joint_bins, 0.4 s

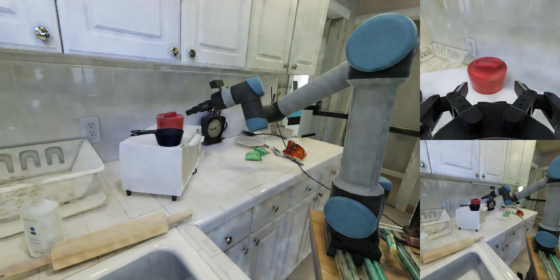R joints -203 -85 119 -188 -67 -12, 650 -23 291, 91 4 -41, 5 -100 1, 85. Camera 232 743 440, 38 -88 -30, -91 -41 5

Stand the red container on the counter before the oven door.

136 134 118 125 117 136 255
